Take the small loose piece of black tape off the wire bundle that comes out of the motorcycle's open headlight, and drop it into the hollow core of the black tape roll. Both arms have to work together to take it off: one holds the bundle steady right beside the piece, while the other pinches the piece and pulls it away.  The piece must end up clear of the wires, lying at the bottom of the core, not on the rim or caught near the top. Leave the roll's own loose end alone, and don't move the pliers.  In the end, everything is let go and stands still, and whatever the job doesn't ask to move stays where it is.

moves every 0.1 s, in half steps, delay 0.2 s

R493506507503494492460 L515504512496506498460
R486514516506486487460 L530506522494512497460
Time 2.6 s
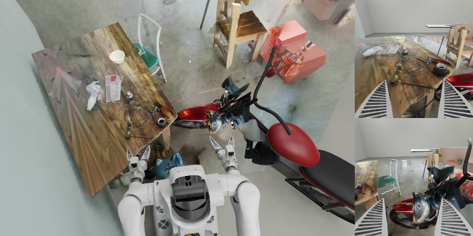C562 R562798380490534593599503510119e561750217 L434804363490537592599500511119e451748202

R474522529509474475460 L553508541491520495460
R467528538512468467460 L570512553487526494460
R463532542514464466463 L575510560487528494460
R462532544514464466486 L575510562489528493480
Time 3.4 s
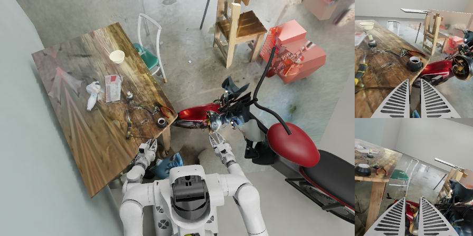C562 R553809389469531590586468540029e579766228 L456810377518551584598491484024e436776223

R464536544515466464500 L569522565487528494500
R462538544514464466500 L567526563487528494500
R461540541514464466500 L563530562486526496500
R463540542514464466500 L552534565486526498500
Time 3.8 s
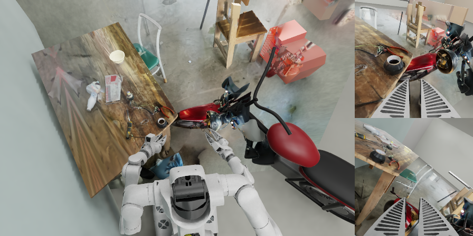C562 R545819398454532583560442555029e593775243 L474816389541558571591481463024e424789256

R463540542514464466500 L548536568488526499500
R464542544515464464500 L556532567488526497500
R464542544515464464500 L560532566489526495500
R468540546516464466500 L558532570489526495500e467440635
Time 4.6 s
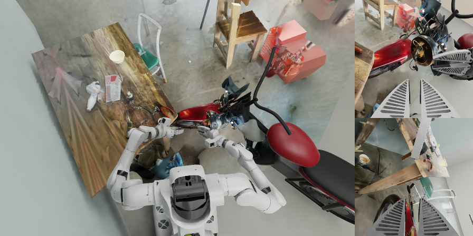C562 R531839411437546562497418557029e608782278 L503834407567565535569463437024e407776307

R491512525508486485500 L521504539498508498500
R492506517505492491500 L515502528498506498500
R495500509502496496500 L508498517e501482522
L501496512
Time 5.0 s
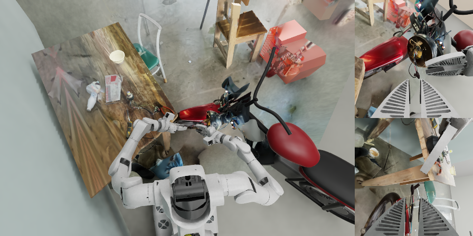C562 R528843416435551557480417551029e609783288 L509838414571565527562459433024e409769320

L497496508
L498500504
hold
hold
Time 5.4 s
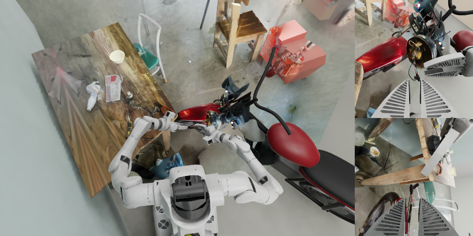C562 R528843417435551557479416550029e608784290 L510838416572565526561459433024e410767323

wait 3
R489510505500502498500 L504502500
R481516510 L508506501500504500500
R480512516502504500500 L510506501
R488506517 L505500507
R490506513500506502500 L506502503502502500500
R493504511 L506502501
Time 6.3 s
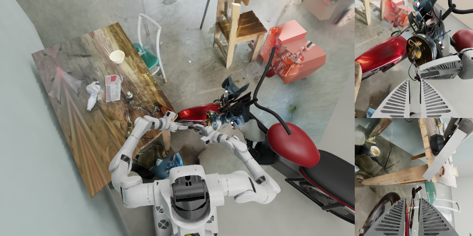C562 R525846418436551557478417551029e606785290 L510839416572565525561459432024e410767324

R491506509 L506502503500504500500
R493506509 L506502503e499490510
R495506509502504498500 L503500504
R497502508
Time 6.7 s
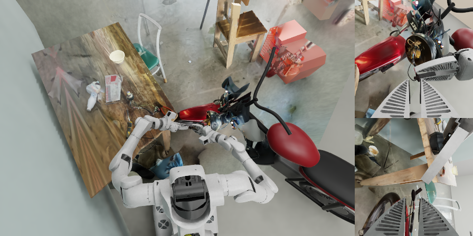C562 R523848419437551558480417551029e604787291 L512840416573565524559459431024e411766325

R494500503 L500500502
R494502503 L502502500502502500500
R496500503500502502470
R499498506500502500470
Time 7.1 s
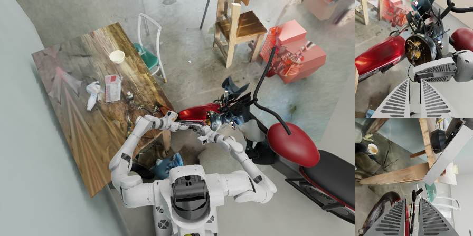C562 R522849420438551559480416551029e602788291 L512840417573565524559459431024e411765326

R501500504500502500489
R501498504500502500494
R501498504500500500494
R501498504500500500494
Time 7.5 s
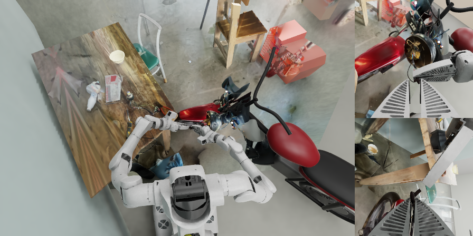C562 R521849420438551559480417551007e602788291 L512840417573564523559459430024e411765326

hold
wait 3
L510508503
L520518504
L526516505498500498500
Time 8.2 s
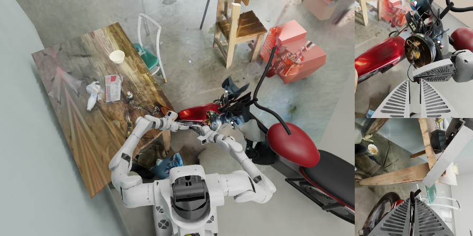C562 R521849420438552559480417551007e602788291 L512841417573565523559460430024e411765327

L524512505
L518508504500500498494
L514504502500502500494
L508502501500500500489
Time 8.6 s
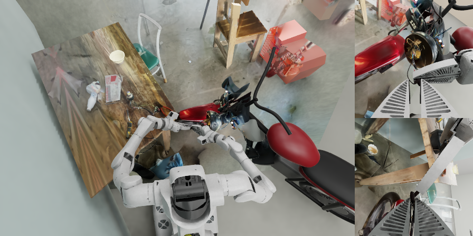C562 R521849420438552559480417551007e602788291 L516844418573564523558459430022e414766328

L508498501500500500492
L504500499498500500493
L504502497
L504500499500500500492
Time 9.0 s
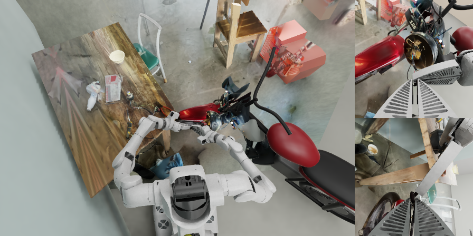C562 R521849420438552559480417551007e602788291 L516844418573564523558459430009e415766329

L504500499500500500495
hold
hold
hold
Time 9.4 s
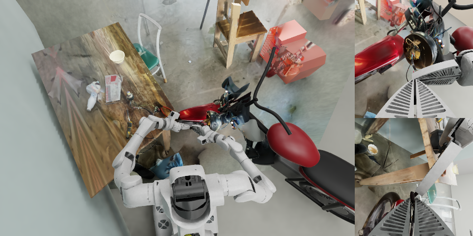C562 R521849420438552559480417551006e602788291 L517844418573565523558459430001e415766329

L498498500
L496496500
L486490500
L478484501
L464476500502502500499
L456466501504502502499
L435456504505504505499
L423448505507506507499
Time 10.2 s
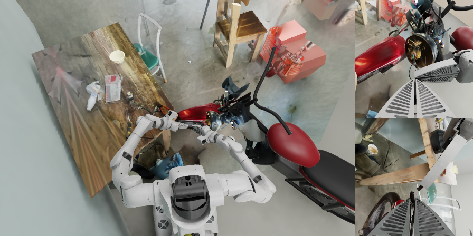C562 R521849420438552559480417551006e602788291 L512841418573565523558460429001e411764328

L412444509509504509499
L410444509509504509499
L410446507509504509499
L410444509511504509499
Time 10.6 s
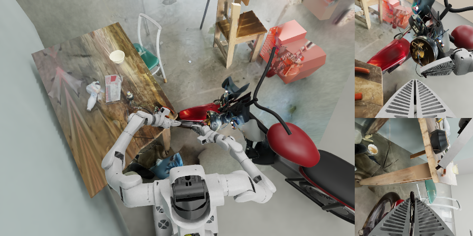C562 R521849420438552559480417551006e602788291 L497831419571567524557466425001e403757325

L412444509511504509499
L410444511511504509499
L424452511509504507499
L438458508507502507499
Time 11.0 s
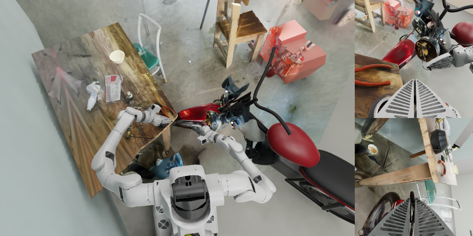C562 R521849420438552559480417551006e602788291 L483822420568569525557473422001e395749322

L467476504
L488490502
hold
hold
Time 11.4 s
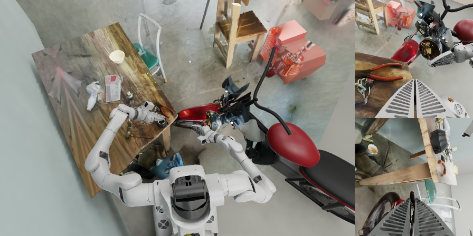C562 R521849420438552559480417551006e602788291 L471815421565571528557479420001e391742319

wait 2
L488504501
L478510501
L469526502
L468538502
L472542499500502500499
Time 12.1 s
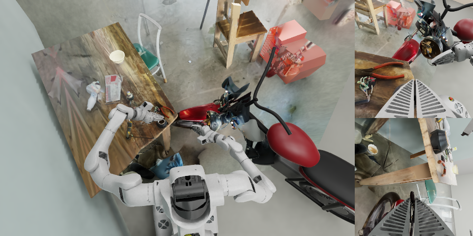C562 R521849420438552559480417551006e602788291 L468816422565571528556479420001e390742319

L480536498
L488526499
L494518497
R502500500500500500534 L498510498500500500514
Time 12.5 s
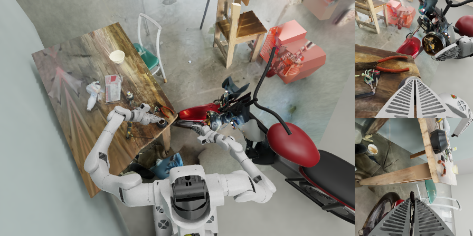C562 R521849420438552559480417551006e602788291 L464822422565571528556480419001e390743318

R502500500500500500534 L500506498500500500513
R502498498500500500525 L500504498498500500511
R502496498502500500505
R509486489 L494488497
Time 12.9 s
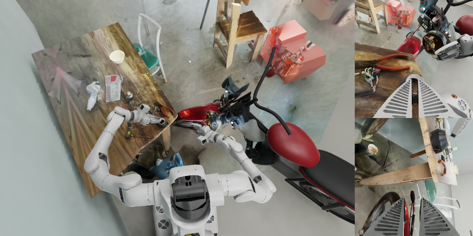C562 R521849421438552559480417551036e602788291 L463824422565571527556480419012e390743318

R515480478 L491476495
R525468465 L479450491500500500532
R532462456 L473432487500500500532
R532466452 L469428488500500500518
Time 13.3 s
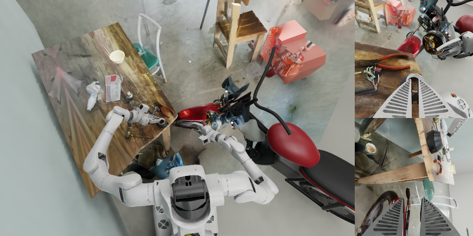C562 R524844420438550561481416550038e605786289 L461821421565571527556480419019e389742317

R528472451 L471434486
R514488466 L483460492
R501504476 L494484497
R498506488 L502496498
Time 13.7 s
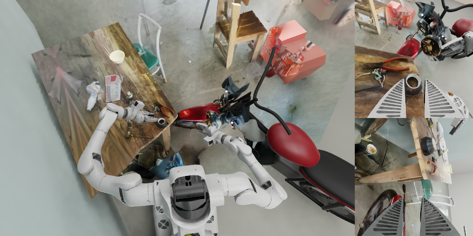C562 R530836415439550561481415550038e611781283 L456809419565571527556480419043e386736314

R499504494 L502496498
R499504494 L502498496
R499502494 L502498496
R499502496
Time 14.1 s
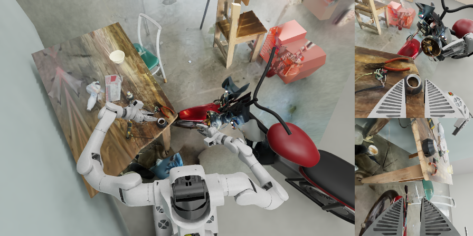C562 R531836412438551560480416550038e612780282 L455807419565571527556480419043e386735314

hold
hold
hold
hold
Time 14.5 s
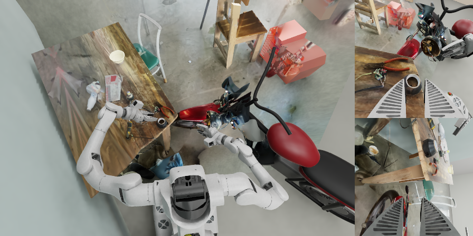C562 R531836412438551560480416551038e612780281 L456807418565571527556480419043e386735314

hold
hold
hold
hold
